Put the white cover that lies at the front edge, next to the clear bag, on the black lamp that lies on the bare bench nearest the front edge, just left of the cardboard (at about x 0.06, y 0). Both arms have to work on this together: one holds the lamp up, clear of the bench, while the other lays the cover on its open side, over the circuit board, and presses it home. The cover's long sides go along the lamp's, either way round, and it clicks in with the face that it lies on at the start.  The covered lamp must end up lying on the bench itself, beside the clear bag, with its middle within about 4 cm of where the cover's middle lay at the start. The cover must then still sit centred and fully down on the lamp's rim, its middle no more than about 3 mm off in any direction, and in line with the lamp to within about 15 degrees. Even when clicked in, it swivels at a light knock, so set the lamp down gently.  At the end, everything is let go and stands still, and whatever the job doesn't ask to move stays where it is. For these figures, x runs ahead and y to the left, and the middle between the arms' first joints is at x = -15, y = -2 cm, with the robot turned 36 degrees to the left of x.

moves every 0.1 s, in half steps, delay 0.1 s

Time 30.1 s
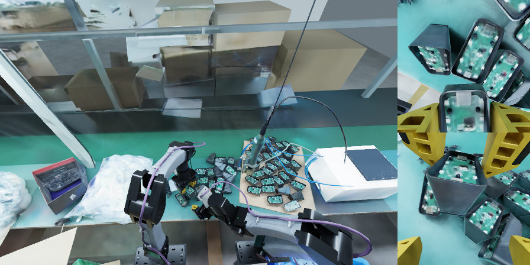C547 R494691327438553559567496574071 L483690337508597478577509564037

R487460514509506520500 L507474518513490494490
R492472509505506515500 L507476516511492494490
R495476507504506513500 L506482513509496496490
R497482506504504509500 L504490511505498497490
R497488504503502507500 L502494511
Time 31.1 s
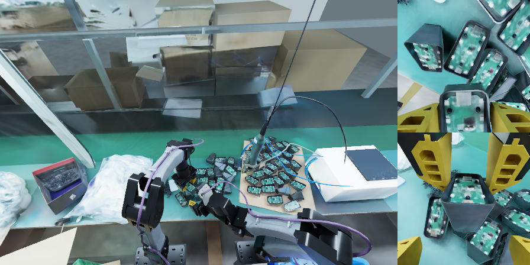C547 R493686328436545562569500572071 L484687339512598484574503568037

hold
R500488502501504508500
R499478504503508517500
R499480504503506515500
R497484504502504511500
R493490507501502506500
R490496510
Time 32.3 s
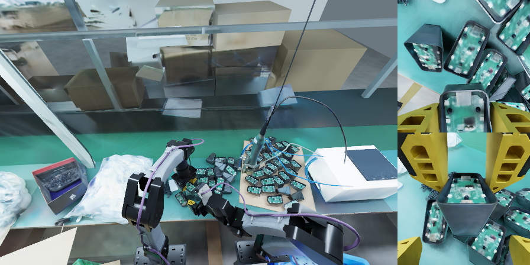C547 R491689330436543564572503570071 L484687339512598484574503568037

R464482530504498509500
R469482525505498507500
R473482524503498507500
R479484516503498505500
R483486515
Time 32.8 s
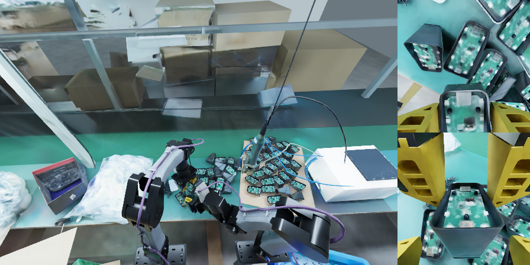C547 R488688333436540565572503569071 L484687339512598484574503568037

R486490512
R486490512
R486492512
R486492512
R488492508
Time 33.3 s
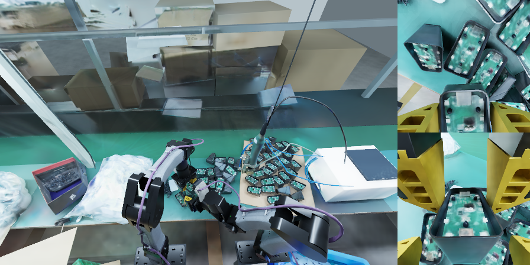C547 R487688334436540566573504569071 L484687339512598484574503568037

R491496503
R494498501
R498500500
hold
hold
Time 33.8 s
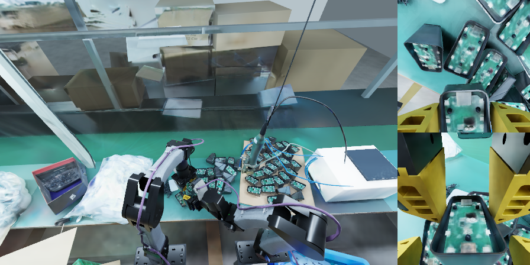C547 R486687334435539565572504569071 L484687339512598484574503568037

hold
R500500500500500500463
R500500500500500500463
R500500500500500500481
hold
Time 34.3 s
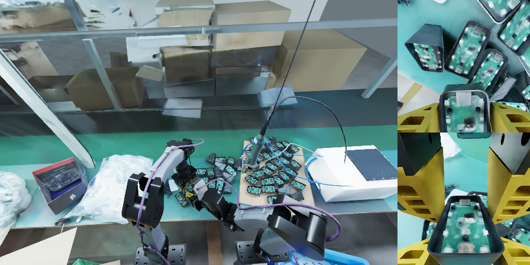C547 R486687335435539565572504569039 L484687339511598483574503567037

hold
hold
R500500498500498500486
hold
hold
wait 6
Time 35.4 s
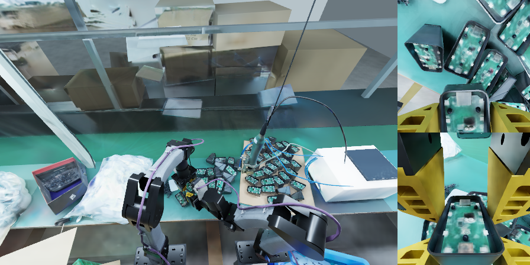C547 R486687335435539565572504570038 L484687339511598483574503568037

L500500500500500500524
L500500500500500500524
L500500500500500500517
hold
R504500503
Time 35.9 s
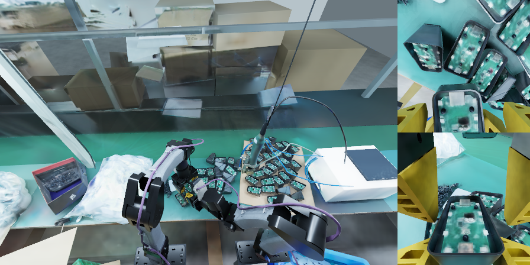C547 R486687334433539563570504571038 L484687339512598483574503568060

R504500503
R504500503 L495482503
L493464507
L472444499502506502500
L446436482499512506500
L406458459501526508500
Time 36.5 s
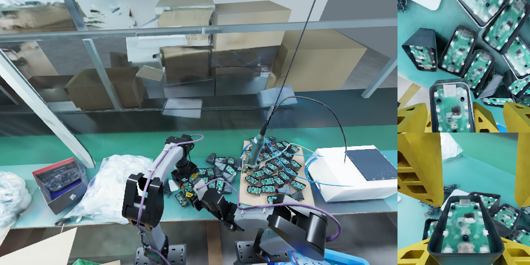C547 R486687335434539564571504570038 L483681343513598488574499567060

L376476435504538511500
L354488419508548514500
L349498412509554516500
L356514419509560516500
L361528426509562516500
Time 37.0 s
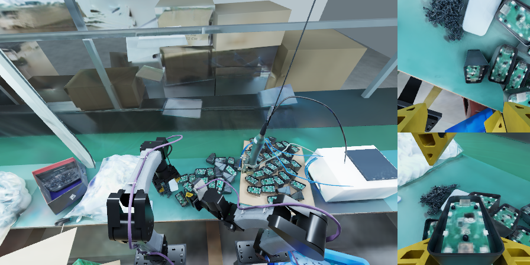C547 R486687335434539564571504570038 L458680333509599492584497554060

L377556439511560516500
L390580456514558515500
L414586470514552513500
L428582485516544513500
L443560498518536513500
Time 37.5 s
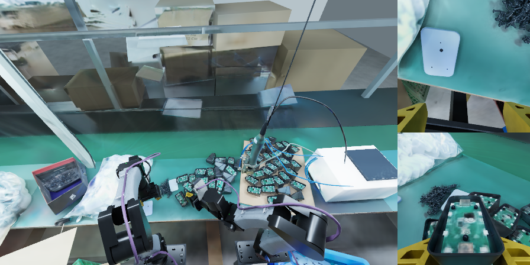C547 R486687335434539564571504570038 L440693323506600493594497534060

L453548500516528513500
L469526503512520512500
L480514500506514509500
L488506498503510509500
L491506492501506506500
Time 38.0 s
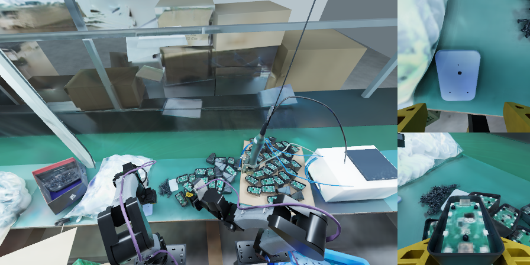C547 R486687335434539564571504570038 L434699323503600500598497522060

L492506490499504506500
L492506488499504506500
L494504489499502506500
L496500491
L496496497
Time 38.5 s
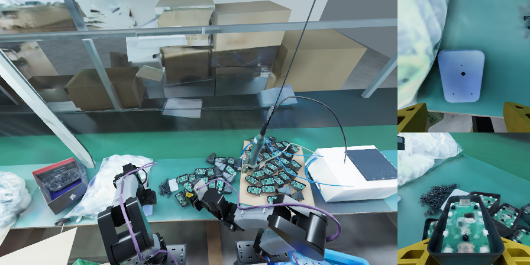C547 R486687335434539564571504570038 L434701322501600498598499520060

L498494502
hold
hold
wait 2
L503508496
L503516494
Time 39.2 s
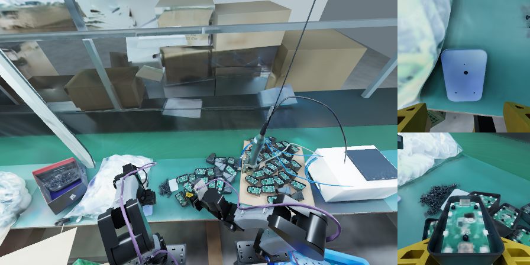C547 R486687335434539564571504570038 L433700322499600500598501520060

L505528493
L505534493
L502534498
L500530502
L499528508
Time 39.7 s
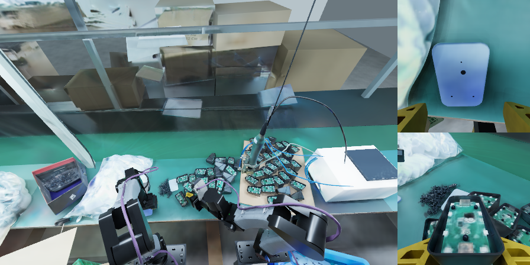C547 R486687335434539564571504570038 L434706320500600499598500520060

L499530508
L499530504
L502530502
L502526500
L502522500
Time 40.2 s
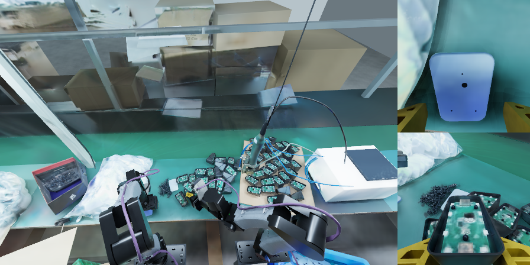C547 R486687335434539564571504570038 L434709320499600501598501520060

L502518500
L502516498495500495500
L505516497495500495500
L505516497495500495500
L505514497495500495500
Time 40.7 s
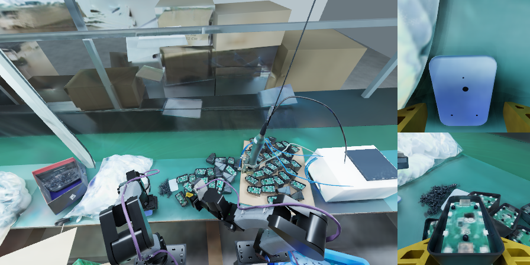C547 R486687335434539564571504570038 L434710321498600501598501520060

L505514497495500495500
L505510495495500495500
L505510495495500495500
L505510495
L505510497
L505510497
L505508497
L505508497
L505508497
L505508497
L505508497
L505508497
L505508497
L503510496497500495492
L501510496497500495492
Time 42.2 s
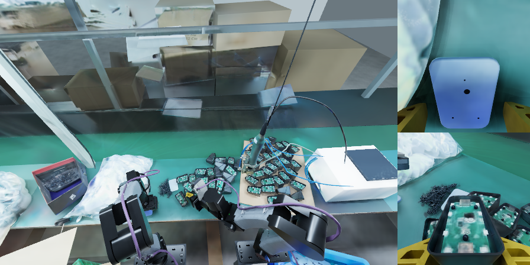C547 R486687334434539564571504570038 L433710320498600500598502520057

L503510496497500495495
L505508497
L504506499
L504506499
L504506499
L504506499
L504506499
L504504499
L504504499
L504504499
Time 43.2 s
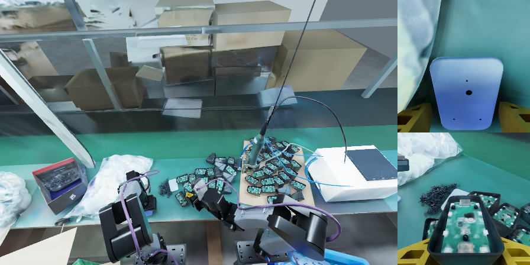C547 R486687334434539564571504570038 L433711320498600500598502520052

L504504499
L504504499
L504504499
L504504501
L504504501
L504504501499500496481
L504504501499500496481
L502504498498500498488
L502504500498500498489
L502504498498500498489
L502504498
L502504498
L502504498
L502504498
L502504500
L502504498
L502504498
L502504498
L502504498
L502504498
L502504498
L502504500
L502504498
L508486499
L514470502
L527420507494490497490
L537370511489478496490
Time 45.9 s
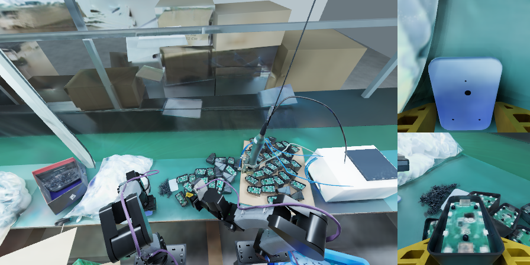C547 R486687334434539564571504570038 L434710320500600498598500520045

L548332515485468493490
L557322500479458492490
L592350486468452486490
L623376482460448483490
L651418486456446482490
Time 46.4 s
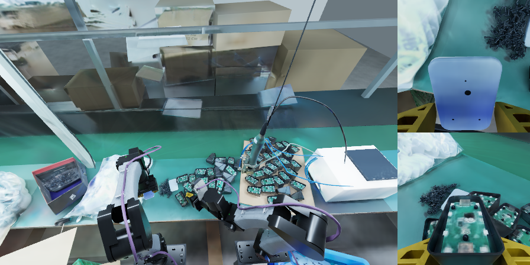C547 R486687334434539564571504570038 L442683331501600497594500534045

L660446494456442484490
L662460501460440487490
L658462512463440489490
L640464511467444492490
L623470506469448492490
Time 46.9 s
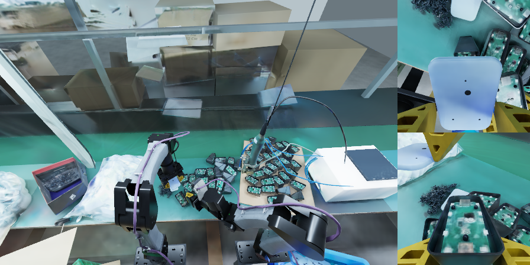C547 R486687334434539564571504570038 L475676340513597480583501556045

L582488486474458495490
L552502473478470498490
L526500470484480499490
L515498474488486500490
L512494480492490501490
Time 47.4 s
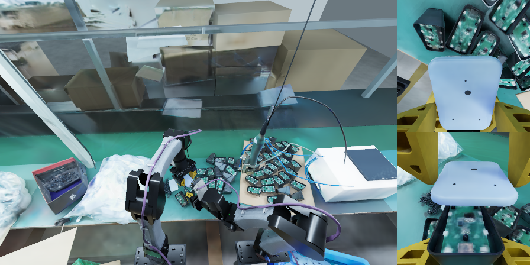C547 R486687334434539564571504570038 L484677339518595474573505568045

L511492484494494501490
L509492483494496499490
L509492483494496499490
L507492485494496499490
L504492487
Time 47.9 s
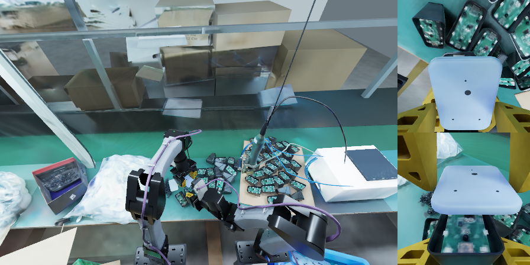C547 R486687334434539564571504570038 L486677339519595474572505570045

L500494488
L498494487
L498494489
L498494489
L497494493
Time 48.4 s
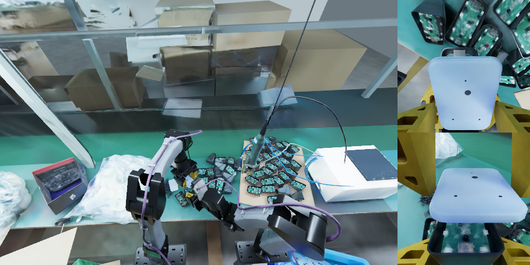C547 R486687334434539564571504570038 L486677338519594472571506570045

L499496496
L498496498
L500496500
hold
hold
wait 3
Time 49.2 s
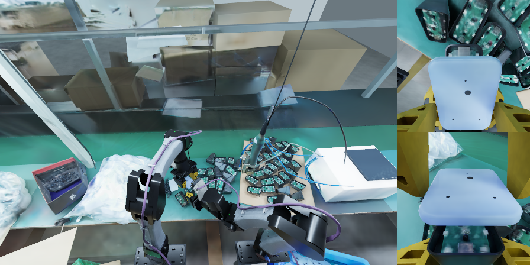C547 R486687334434539564571504570038 L486676337519594471571507570045

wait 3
L500504500500502498490
L500508498501502496490
L501514494499502494490
L503518496501502492490
L506522503503502492490
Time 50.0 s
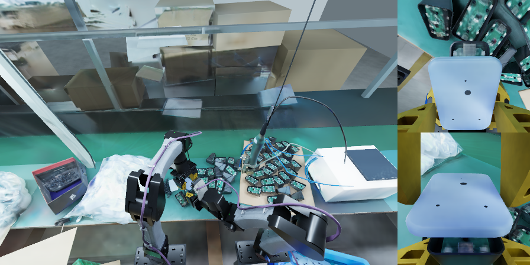C547 R486687334434539564571504570038 L486677335519593469571508570045

L506524509507502493490
L508526514509502496490
L506526511509502497490
R499494504 L506524509507502497490
R499492504 L505524507
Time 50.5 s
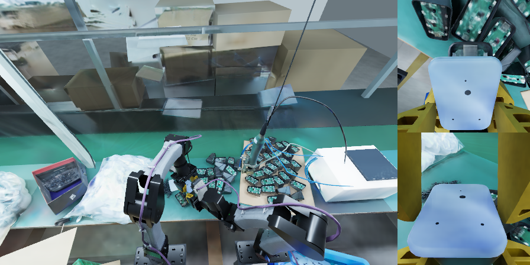C547 R486688334434541563570504571038 L486680334521593470571506570045

R497490506 L505520505
R497490506 L504518503
R497490506 L504514501
R497490504 L504512503
R497490504 L502510502
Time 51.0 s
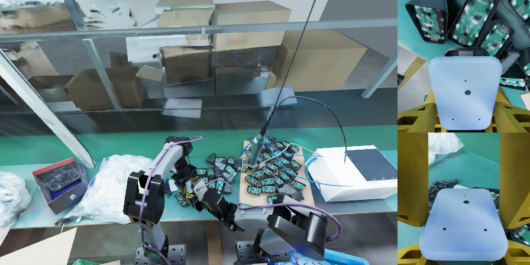C547 R486688334434541563570504571038 L487682335522593471571505570045

R499490506 L502512502
R499490506 L504512503
R499490506 L502512502
R497490504 L502510502
R499492504 L502506502
R499494504 L502506502
R499494504 L502504502
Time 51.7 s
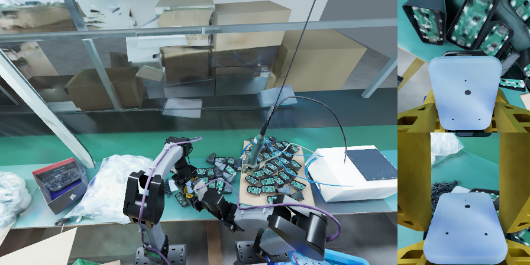C547 R486688334434540564571504571038 L487683335522593472571504570045

R499494504 L502504502
R499494504 L502504502
R499494504 L500504502
R498494502 L500504502
R498494502 L500504502
R498494502 L500504502
R498494502 L500504500
R498494502 L500504500
R498496502 L498500502
R498496502 L497494504
R498496502 L497494504500500502522
R498496502 L497494504500500502522
L497494504500500502516
R501512494495498495490 L497492504
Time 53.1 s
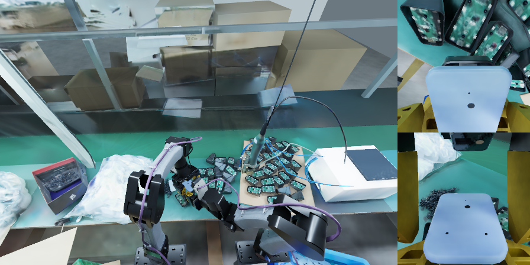C547 R486686335434537566572504570038 L487683335522593472572504570065

R499512494495498495490 L497492504
R499512494495498495490 L497492504
R499512494495498495490 L498492502
R501514494495498495490 L498494502
R503514494495498495490 L498494500
R503516494495498495490 L498496500
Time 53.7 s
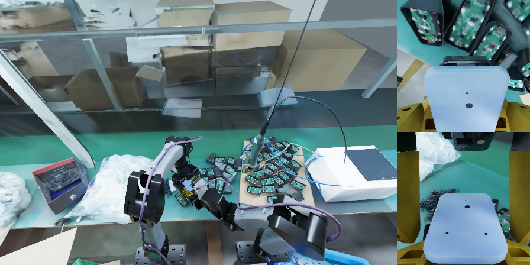C547 R486685335434536566572504569038 L487682335522593472572504570065

R503516492495498495490
R503516492495498495490
R503512494
R503508496
R501504496
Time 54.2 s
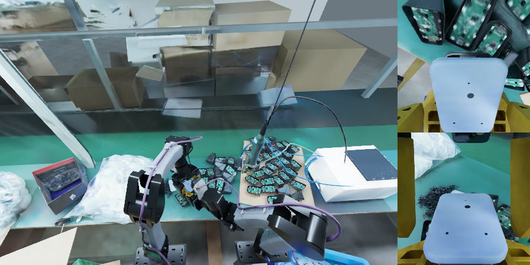C547 R486687335435539565572503569038 L487682335522593471572505570065

hold
hold
hold
L497486504
L495474507
L488452512
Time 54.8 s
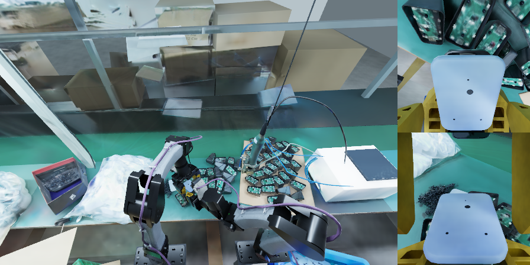C547 R486687335435540565572504569038 L487681336522593472572504570065

L483442513
L445438512510512510500
L409440510525524519500
R479504494500498500490 L370442501537538529500
R457506490500494498490 L350432495549546535500
